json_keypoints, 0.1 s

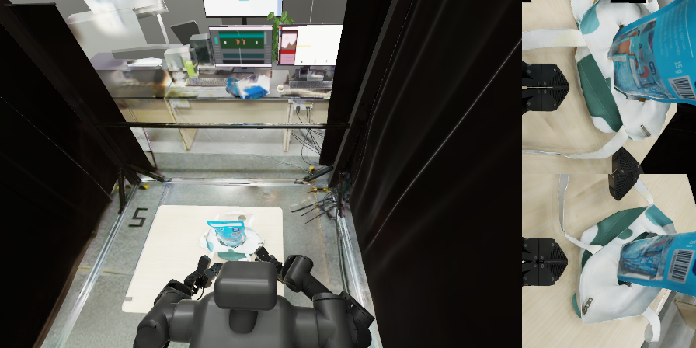R 319 -4 44, 39 47 -79, 77 -64 0, 0. L 281 187 41, 56 -32 -77, -50 -87 0, 0. Camera -52 -59 1244, 62 4 -78, 4 -100 -2
{"right": {"points": [272.6, -59.9, 139.1, 311.8, 2.7, 43.9, 327.2, -10.1, 44.0]}, "left": {"points": [214.4, 225.3, 133.6, 276.3, 178.5, 41.5, 286.2, 195.9, 41.4]}}

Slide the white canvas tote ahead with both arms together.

{"right": {"points": [280.4, -57.2, 131.1, 319.6, 5.6, 36.1, 335.0, -7.2, 36.1]}, "left": {"points": [221.3, 224.7, 127.2, 283.4, 177.7, 35.3, 293.3, 195.0, 35.3]}}
